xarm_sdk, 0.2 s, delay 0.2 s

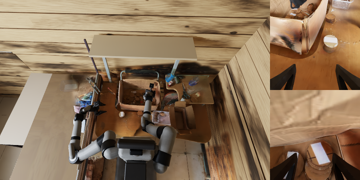R 621 -130 50, 69 -14 -71, -19 -98 1, 54. L 356 294 200, 23 -84 -50, -96 -27 0, 62. Camera -96 -1 1373, 48 3 -88, 4 -100 -1
right.set_servo_cartesian([621.0, -130.2, 49.7, 179.4, -44.7, -10.7])
right.set_gripper_position(511)
left.set_servo_cartesian([355.7, 293.5, 199.6, -179.6, -60.1, -74.9])
left.set_gripper_position(586)

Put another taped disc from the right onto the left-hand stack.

right.set_servo_cartesian([628.2, -135.8, 46.0, 178.7, -45.2, -10.3])
right.set_gripper_position(507)
left.set_servo_cartesian([355.7, 293.5, 199.6, -179.6, -60.2, -74.9])
left.set_gripper_position(595)
